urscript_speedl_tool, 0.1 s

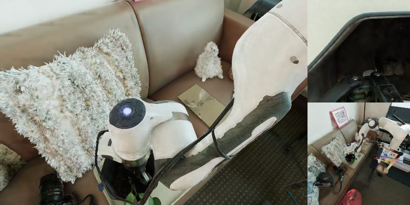R -44 606 183, 0 100 -1, 59 0 -80, 29. Camera 697, 1 78 62, 100 -2 0

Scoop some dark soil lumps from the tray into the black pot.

speedl(in_tool([0.000, 0.000, 0.000, 0.00, -0.04, 0.01]), a=5)
rq_move(243)
